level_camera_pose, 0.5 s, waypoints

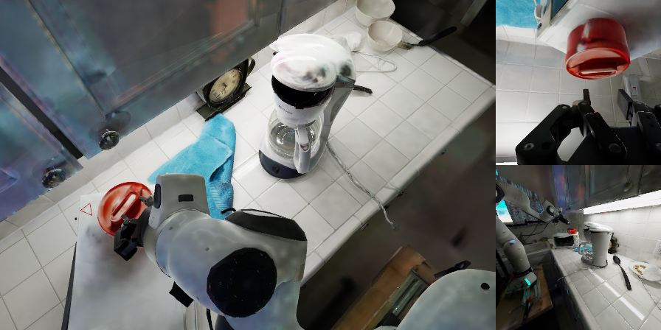R -207 566 202, -58 67 45, -61 0 -79, 40. Camera 907, -1 89 46, 100 1 0
R448642300442567545439500421040

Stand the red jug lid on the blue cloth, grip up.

R435659310434562542446500416088
